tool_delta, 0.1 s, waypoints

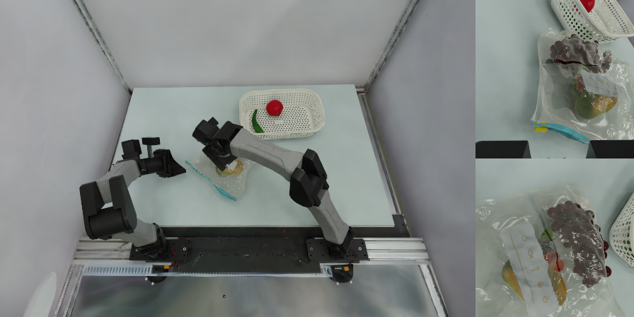R -43 828 473, -3 89 46, 74 -29 61, 65. L -243 884 457, 72 51 47, 69 -58 -43, 13. Camera 955, -3 87 50, 100 3 0

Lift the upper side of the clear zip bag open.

R501530450512506537492 L512511492492502465497
